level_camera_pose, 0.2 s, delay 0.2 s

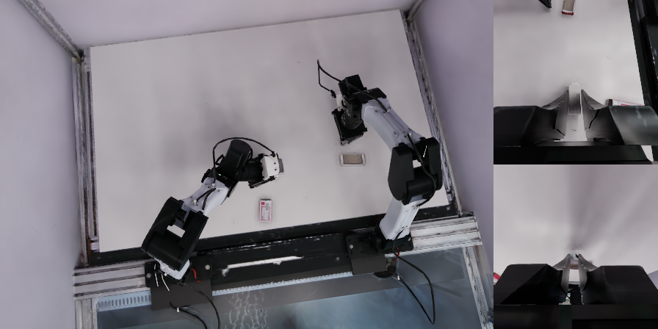R 320 1136 320, 0 100 1, 97 0 25, 15. L 82 1123 205, 86 50 11, 14 -2 -99, 22. Camera 1163, 0 98 20, 100 0 0
R580784330500600501597500525015 L520781301586550511514498401022

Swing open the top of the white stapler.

R581787328500600499597500524026 L520781301586550511514498401000
